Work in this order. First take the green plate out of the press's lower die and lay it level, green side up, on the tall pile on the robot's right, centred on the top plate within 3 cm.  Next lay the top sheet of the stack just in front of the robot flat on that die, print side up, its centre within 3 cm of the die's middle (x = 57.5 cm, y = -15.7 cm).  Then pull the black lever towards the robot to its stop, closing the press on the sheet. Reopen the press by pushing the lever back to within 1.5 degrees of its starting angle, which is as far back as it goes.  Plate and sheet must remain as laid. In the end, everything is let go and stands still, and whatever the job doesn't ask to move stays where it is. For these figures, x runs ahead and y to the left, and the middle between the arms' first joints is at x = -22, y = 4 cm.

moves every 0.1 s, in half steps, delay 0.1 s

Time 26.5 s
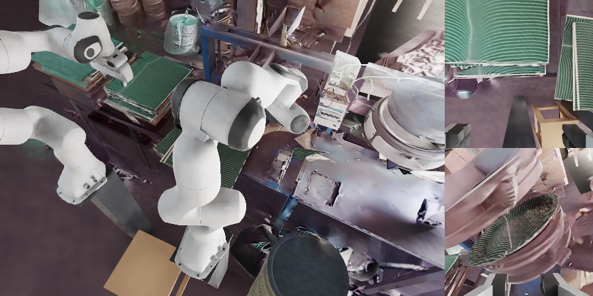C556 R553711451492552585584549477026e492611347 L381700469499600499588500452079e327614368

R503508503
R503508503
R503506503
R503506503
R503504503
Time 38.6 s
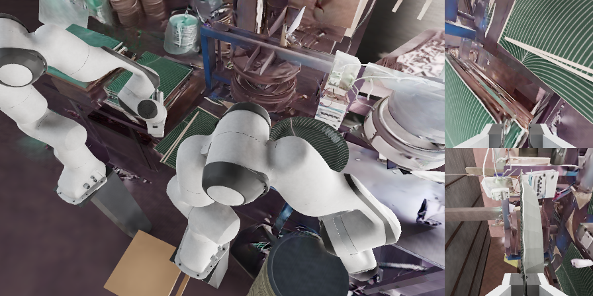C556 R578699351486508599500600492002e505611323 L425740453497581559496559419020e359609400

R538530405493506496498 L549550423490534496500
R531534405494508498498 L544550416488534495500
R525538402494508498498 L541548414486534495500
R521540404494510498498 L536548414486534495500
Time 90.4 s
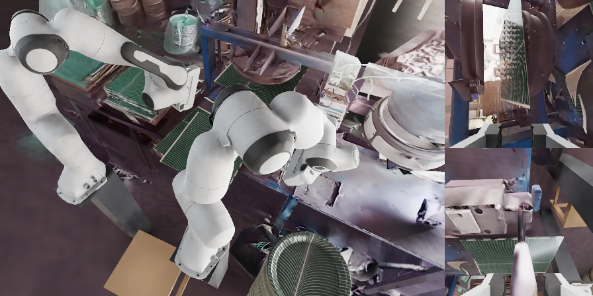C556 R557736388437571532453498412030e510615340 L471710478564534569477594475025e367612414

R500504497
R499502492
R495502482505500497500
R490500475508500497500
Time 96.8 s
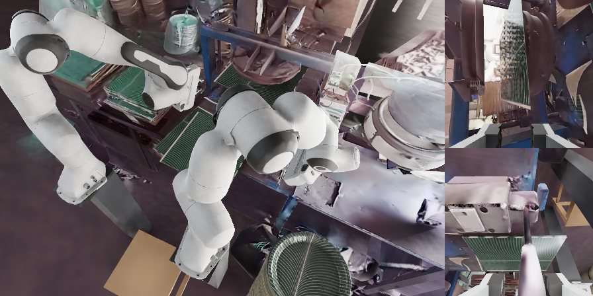C556 R558737389436569533454500411032e512616341 L472710479564534569477594475025e367612414

R546498584
R548500585
R533498559498504496500
R519498533498504496500
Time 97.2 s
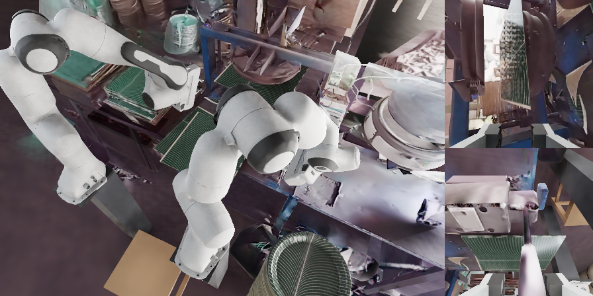C556 R558737389435569533454499411032e513616341 L472710479564534569477594475025e367612414

R514498523498504496500
R508498509498504496500
R501498498500504494500
R514484491500504494500
R525466484
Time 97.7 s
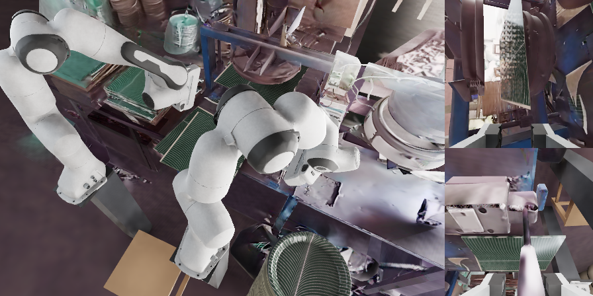C556 R558738389436569533454499411030e512616341 L472710479564534569477594475025e367612414

R534448477498502496508
R544436472500500497508
R545428467498498499509
R545426465
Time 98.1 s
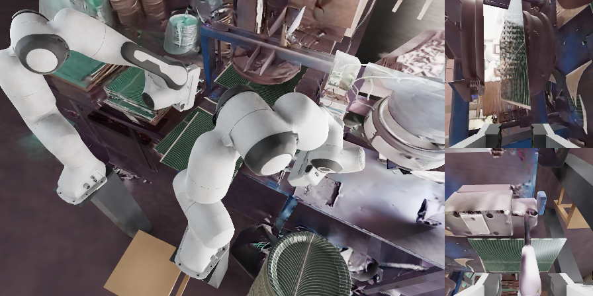C556 R562734387438571535452502412038e512615339 L472710479564534569477594475025e367612414

R529442473
R514458481495498503500
R503472487493498505500
R498478490493498505500
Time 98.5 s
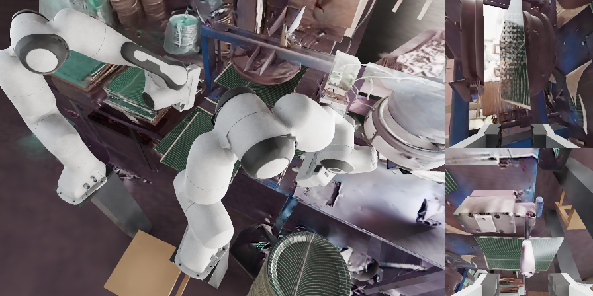C556 R567728384439571536452504412040e511614337 L472710479564534569477594475025e367612414

R497480492493498505500
R497480492493498505500
R498482493493498505500
R501486496
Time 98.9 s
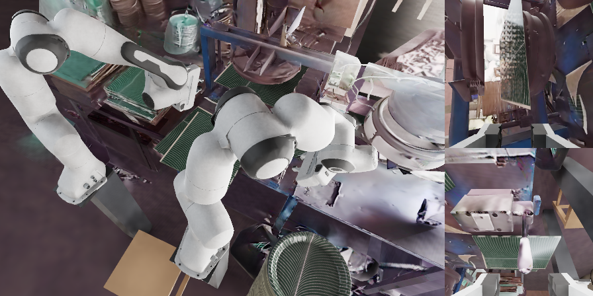C556 R567727384438571534453501412040e510614337 L472710479564534569477594475025e367612414

R501492496
hold
hold
hold
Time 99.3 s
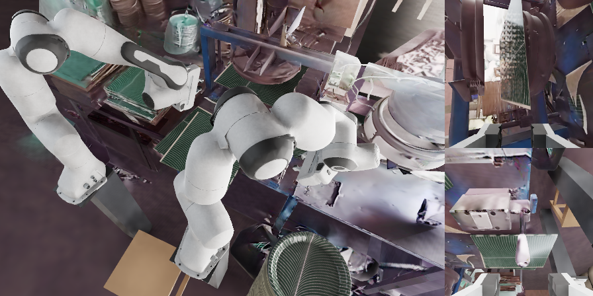C556 R567725383437571533453499412040e510614337 L472710479564534569477594475025e367612414

hold
hold
hold
hold
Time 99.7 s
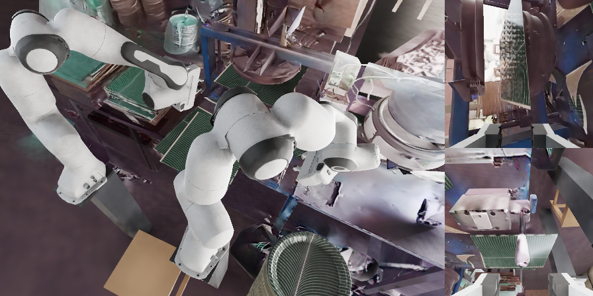C556 R567725383437571533453499412040e510614337 L472710479564534569477594475025e367612414

hold
hold
hold
hold
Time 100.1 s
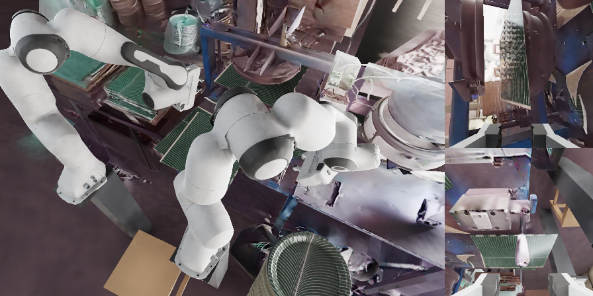C556 R567725383437571533453499412040e510614337 L472710479564534569477594475025e367612414

hold
hold
hold
hold
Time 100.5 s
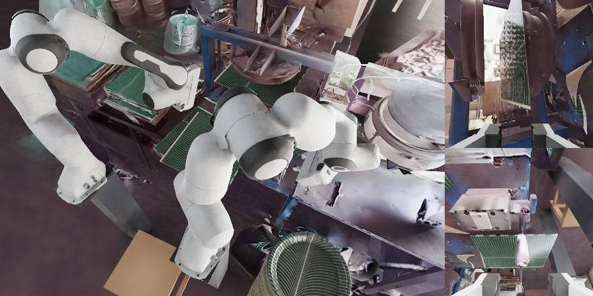C556 R567725383437571533453499412040e510614337 L472710479564534569477594475025e367612414

done
